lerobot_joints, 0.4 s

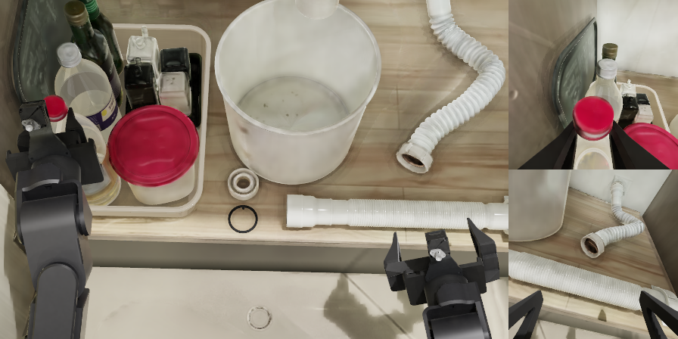R joints 5 11 5 -106 5 3 31, 439 -221 308, 93 3 -36, 14 -95 28, 99. L joints 18 -12 -3 108 4 16 -53, 525 284 459, 93 19 -30, 20 -98 0, 30. Camera 107 22 1234, 42 1 -91, 3 -100 0
{"right_j1.pos": 4.7, "right_j2.pos": 11.3, "right_j3.pos": 4.9, "right_j4.pos": -105.9, "right_j5.pos": 4.9, "right_j6.pos": 3.3, "right_j7.pos": 31.4, "right_grip.pos": 99, "left_j1.pos": 17.6, "left_j2.pos": -12.0, "left_j3.pos": -3.4, "left_j4.pos": 107.8, "left_j5.pos": 3.6, "left_j6.pos": 16.1, "left_j7.pos": -53.5, "left_grip.pos": 30}

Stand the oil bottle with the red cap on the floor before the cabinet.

{"right_j1.pos": 2.5, "right_j2.pos": 13.6, "right_j3.pos": 4.8, "right_j4.pos": -107.4, "right_j5.pos": -2.4, "right_j6.pos": 8.8, "right_j7.pos": 36.0, "right_grip.pos": 99, "left_j1.pos": 21.4, "left_j2.pos": -12.7, "left_j3.pos": -3.3, "left_j4.pos": 110.9, "left_j5.pos": 2.9, "left_j6.pos": 16.0, "left_j7.pos": -60.8, "left_grip.pos": 0}
